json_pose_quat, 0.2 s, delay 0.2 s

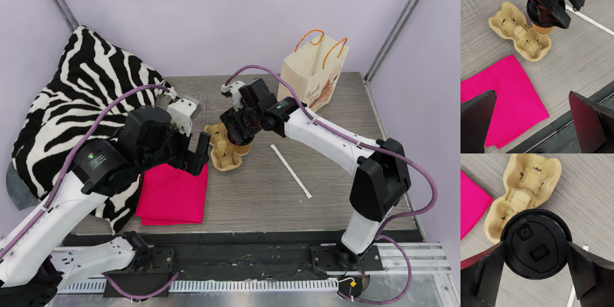R 365 -4 177, 51 44 -74, 66 -75 0, 72. L 221 123 304, 66 -44 -61, -54 -84 3, 87. Camera -110 15 856, 50 2 -87, -1 -100 -3
{"right": {"position": [0.365, -0.004, 0.177], "rotation": [0.127, -0.873, -0.327, -0.338], "gripper": 0.072}, "left": {"position": [0.221, 0.123, 0.304], "rotation": [0.138, 0.862, -0.246, 0.421], "gripper": 0.087}}

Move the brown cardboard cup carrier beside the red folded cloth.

{"right": {"position": [0.374, 0.012, 0.188], "rotation": [0.135, -0.863, -0.319, -0.367], "gripper": 0.068}, "left": {"position": [0.193, 0.128, 0.330], "rotation": [0.170, 0.834, -0.319, 0.418]}}
